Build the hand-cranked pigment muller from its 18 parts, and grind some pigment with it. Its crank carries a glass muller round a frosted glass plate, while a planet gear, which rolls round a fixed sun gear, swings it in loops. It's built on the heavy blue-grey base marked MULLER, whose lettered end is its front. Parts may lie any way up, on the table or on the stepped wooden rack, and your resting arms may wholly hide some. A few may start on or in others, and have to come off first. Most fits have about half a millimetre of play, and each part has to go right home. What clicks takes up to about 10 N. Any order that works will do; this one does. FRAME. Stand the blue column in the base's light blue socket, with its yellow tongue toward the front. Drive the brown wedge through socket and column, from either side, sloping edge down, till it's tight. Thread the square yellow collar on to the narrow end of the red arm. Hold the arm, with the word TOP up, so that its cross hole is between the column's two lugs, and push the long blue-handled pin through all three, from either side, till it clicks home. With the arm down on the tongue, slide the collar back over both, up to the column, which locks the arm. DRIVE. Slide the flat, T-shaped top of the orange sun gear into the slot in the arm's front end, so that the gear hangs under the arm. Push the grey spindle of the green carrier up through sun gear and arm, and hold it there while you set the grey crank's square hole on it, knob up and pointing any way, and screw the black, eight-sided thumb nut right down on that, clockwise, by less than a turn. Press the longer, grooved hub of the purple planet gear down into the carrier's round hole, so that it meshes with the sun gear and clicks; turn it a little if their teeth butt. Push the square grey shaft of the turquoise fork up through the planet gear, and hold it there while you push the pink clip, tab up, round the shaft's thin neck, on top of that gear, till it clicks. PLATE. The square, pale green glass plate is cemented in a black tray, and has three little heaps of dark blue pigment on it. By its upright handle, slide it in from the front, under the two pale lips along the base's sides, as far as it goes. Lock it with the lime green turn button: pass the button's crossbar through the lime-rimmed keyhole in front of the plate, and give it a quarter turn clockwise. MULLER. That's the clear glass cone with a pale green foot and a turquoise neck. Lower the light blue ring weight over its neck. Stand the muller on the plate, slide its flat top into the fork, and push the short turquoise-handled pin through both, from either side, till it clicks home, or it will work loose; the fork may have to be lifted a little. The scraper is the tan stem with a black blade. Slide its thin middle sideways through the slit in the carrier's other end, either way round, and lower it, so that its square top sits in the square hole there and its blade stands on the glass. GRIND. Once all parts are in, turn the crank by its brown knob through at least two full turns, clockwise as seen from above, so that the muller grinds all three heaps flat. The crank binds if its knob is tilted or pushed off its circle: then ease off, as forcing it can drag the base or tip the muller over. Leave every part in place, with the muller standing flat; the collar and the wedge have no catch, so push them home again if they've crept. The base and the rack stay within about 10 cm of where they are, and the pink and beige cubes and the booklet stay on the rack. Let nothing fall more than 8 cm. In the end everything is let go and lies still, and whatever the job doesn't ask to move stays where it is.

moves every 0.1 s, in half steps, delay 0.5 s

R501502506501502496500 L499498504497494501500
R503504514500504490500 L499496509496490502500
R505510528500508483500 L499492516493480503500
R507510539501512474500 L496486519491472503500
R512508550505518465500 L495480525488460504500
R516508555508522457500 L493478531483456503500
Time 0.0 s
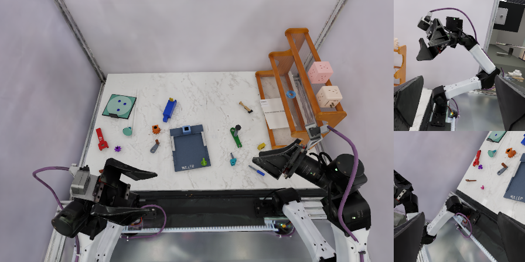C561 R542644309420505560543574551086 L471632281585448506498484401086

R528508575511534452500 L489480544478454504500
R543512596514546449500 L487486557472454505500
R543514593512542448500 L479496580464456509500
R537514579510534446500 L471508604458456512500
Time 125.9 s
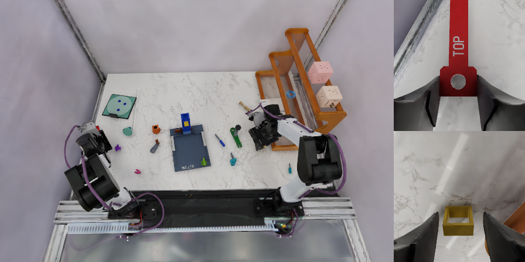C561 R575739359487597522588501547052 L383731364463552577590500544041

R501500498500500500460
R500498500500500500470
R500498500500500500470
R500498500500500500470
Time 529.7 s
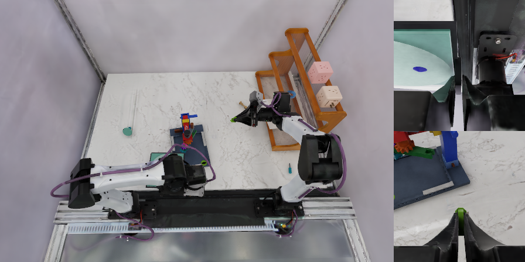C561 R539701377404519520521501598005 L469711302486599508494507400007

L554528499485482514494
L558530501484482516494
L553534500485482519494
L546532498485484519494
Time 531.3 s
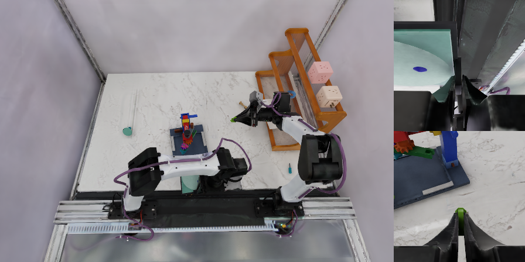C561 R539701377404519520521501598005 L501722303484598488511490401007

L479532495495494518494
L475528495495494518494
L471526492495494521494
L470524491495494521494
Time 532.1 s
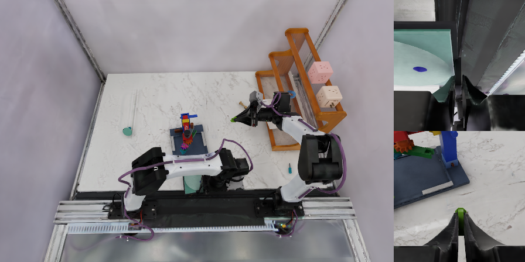C561 R540701377404519520521501598005 L504725303486598488512489401007

L481500496498498510494
L491494499
L496496499
hold
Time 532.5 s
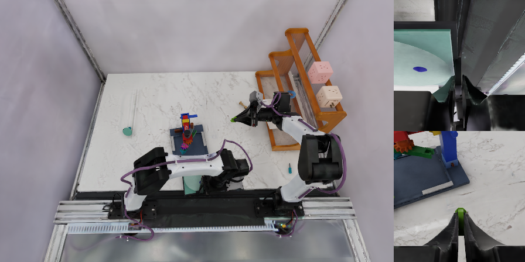C561 R540701377404519520521501598005 L502728303482597487513489402007

hold
L504498501
L504500501
L504500501
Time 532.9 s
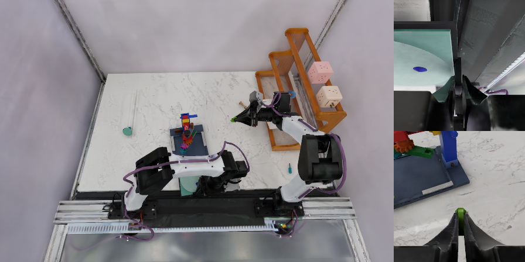C561 R540701377404519520521501598005 L500728302477596485515488402007

L504500501
L504498501
L504498501
L504498501
L503498502
L503498502
L503498502
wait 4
L499502502498500499494
L498506503
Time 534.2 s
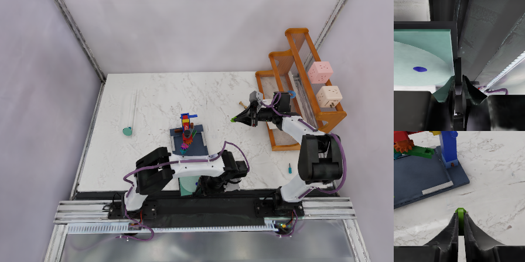C561 R540701377404519520521501598005 L500728302477596485515488402007

L499510504
L499514504
L501516503
L499516502
L498514506
L495512511
L493514517
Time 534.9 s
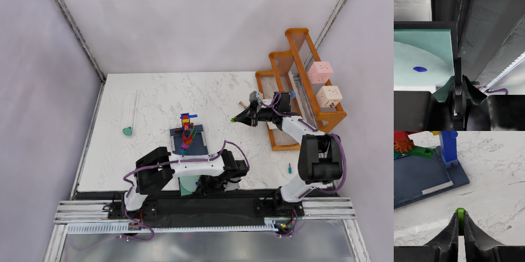C561 R540701377404519520521501598005 L500728303477596485516488402007

L492516521502500501494
L493518524
L493518524504502501494
L492518526506504502494
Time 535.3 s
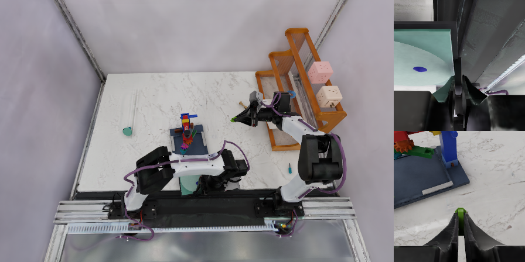C561 R540702377404519520521501598005 L500728303478596485516488402007

L492518529509504501494
L491520530509504501494
L492522533510506502494
L490522535510506502494
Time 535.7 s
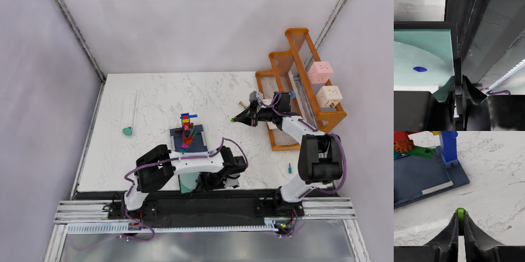C561 R540702377404519520521501598005 L500729306478596484518488402007

L490524535510506502494
L492524536510506502494
L492522536512506501494
L493520527509506501494
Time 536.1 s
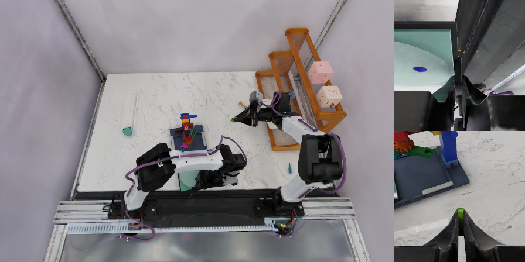C561 R540702377404519520521501598005 L499730309478596486518490402007

L495520525509506501494
L495520525509506501494
L494522530509506501494
L494518530510504500494
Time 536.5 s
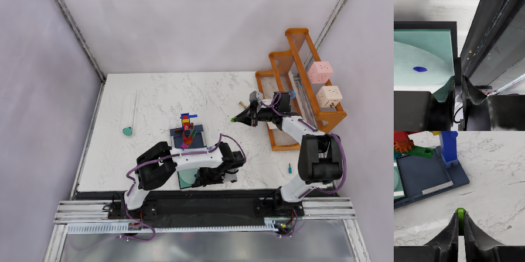C561 R540702377404519520521501598005 L498731313477597489518493402007

L494516530510504500494
L494516530510504500494
L494516533510504500494
L494516533510504500494
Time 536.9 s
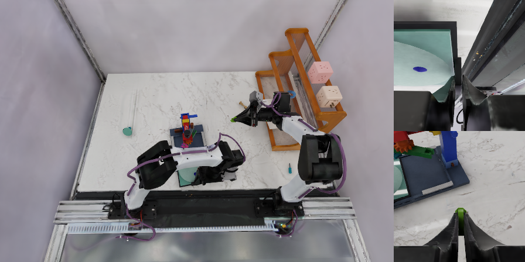C561 R540702377404519520521501598005 L498732315476597490518494402007

L494516530510504500494
L494516530510504500514
L495516528510504500508
L495516528510504500506
L496514517507504500500
L498510506504504501500
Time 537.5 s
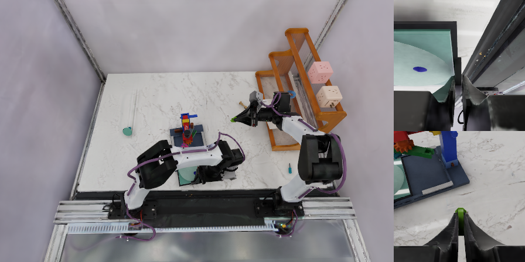C561 R540702377404519520521501598005 L498732315476597490518495402007

L500506500
L502502494
L500502493
L500502493
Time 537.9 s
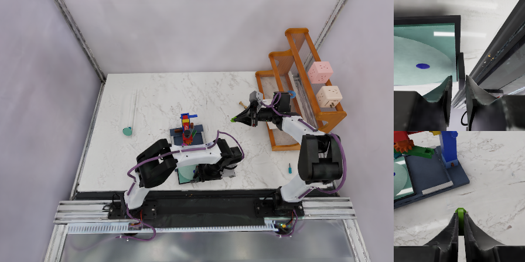C561 R540702377404519520521501598005 L497733319476597494517498402014

L500500493
L500500493
L499500494
L501500496
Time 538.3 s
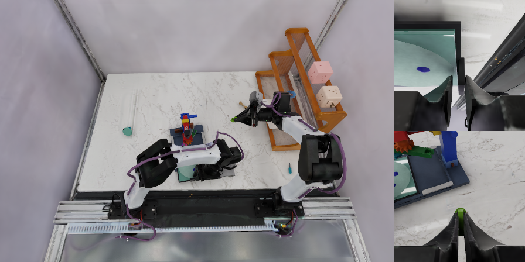C561 R540702377404519520521501598005 L497734320476597496516500401014

hold
hold
hold
hold
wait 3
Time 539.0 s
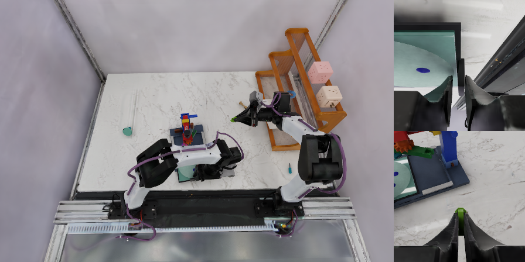C561 R540702377404519520521501598005 L497734320476597496516500401014

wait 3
L499498504
L499498512
L500498514
L499498519
L501498523
L502496526
L502496528
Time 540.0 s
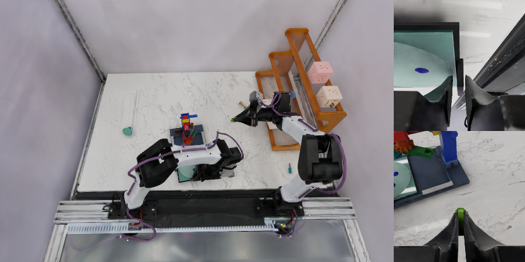C561 R540702377404519520521501598005 L497734320476597495516499401014

L501496530
L502496528
L503496531
L502496533506504499500
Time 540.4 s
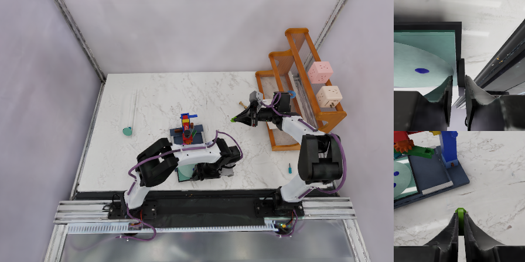C561 R540702377404519520521501598005 L496734321475597494517498402014

L502498533506504499500
L500498534506504499500
L500498534506504499500
L500496534506504499500
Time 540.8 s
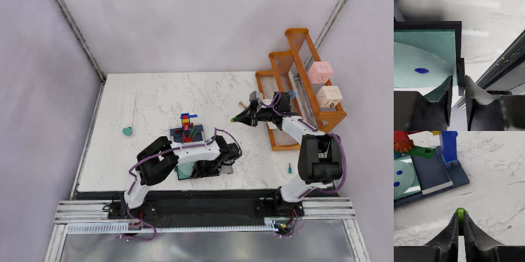C561 R540702377404519520521501598005 L496734323476597493517497402014

L502496536507504497500
L502496536508504498500
L502496536508504498500
L501496537507504500500
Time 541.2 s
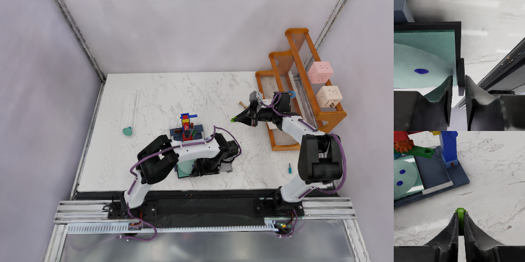C561 R540702377404519520521501598005 L495734325476597492517496402014

L500496539507504500500
L500496539507502500500
L500496539508502498500
L500496539508504498500
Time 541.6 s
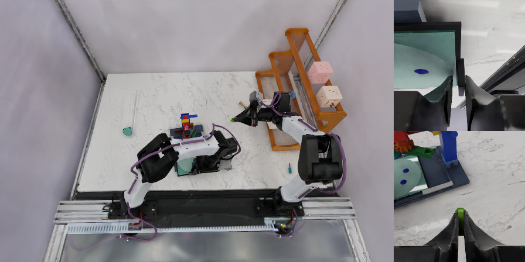C561 R540702377404519520521501598005 L495734327476597492517496402014

L499496536508504498500
L500496539507504500500
L500498539507504500500
L500498539507504500500
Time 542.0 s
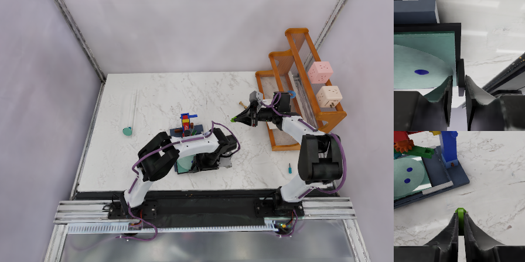C561 R540702377404519520521501598005 L495734330476597491518496402014

L498496538510504500500
L498496538510504500500
L498496538510504500500
L499496540510504500500
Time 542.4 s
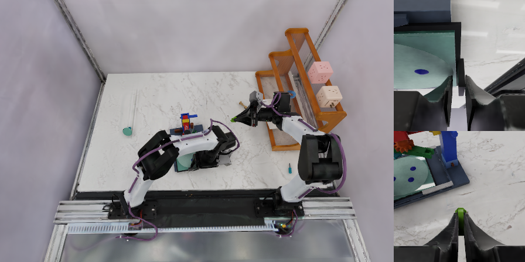C561 R540702377404519520521501598005 L495734333476597491518495402014

L498496542509504501500
L499496540509504501500
L499496540507504500500
L497496539507504500500
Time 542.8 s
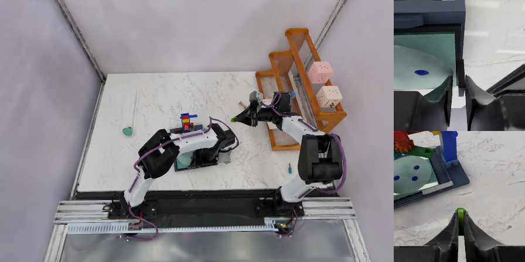C561 R540702377404519520521501598005 L494734335476597491517495402014

L498496538507504500500
L497496539510504500500
L497496537509504501500
L497496537509504501500
